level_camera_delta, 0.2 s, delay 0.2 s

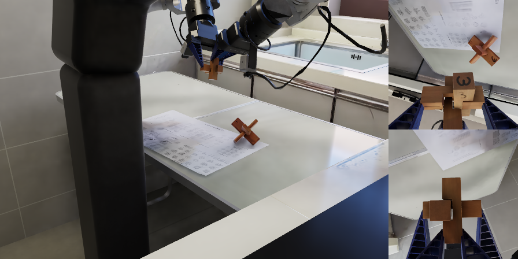R 62 224 1097, -52 67 53, -84 -27 -48, 19. L 49 247 1107, 14 74 -66, 83 27 48, 64. Camera 451, 0 38 93, 100 0 0

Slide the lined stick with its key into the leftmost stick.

R496502506500500500481 L500500500500500500459
